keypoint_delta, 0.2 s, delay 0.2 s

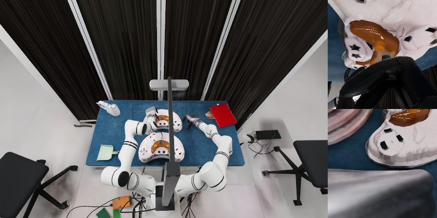R 208 1260 702, -61 77 -20, -23 7 97, 75, tips -19 81 133, -29 142 144, -35 81 101, -52 80 94, -58 82 63. L -25 1185 742, 62 77 14, -27 4 96, 58, tips 11 84 133, 24 131 148, 29 81 93, 42 77 76, 60 72 74. Camera 1278, 2 83 56, 100 -2 0

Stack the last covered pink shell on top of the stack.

R500500500501500495498500505t500501499m500500500l500500500 L451517491539486477496489445t500499501i500502500m500500500
